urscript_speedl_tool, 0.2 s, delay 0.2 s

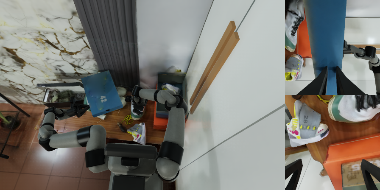R 5 1099 510, 4 100 -6, 36 4 93, 87. L -364 1078 516, 93 -1 38, -1 -100 0, 13. Camera 1346, 1 87 49, 100 -1 0

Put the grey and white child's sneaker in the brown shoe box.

speedl(in_tool([0.060, -0.079, 0.081, -0.05, 0.05, -0.31]), a=5) # right
rq_move(5) # right
speedl(in_tool([0.000, 0.000, 0.000, 0.00, 0.00, 0.00]), a=5) # left
rq_move(255) # left
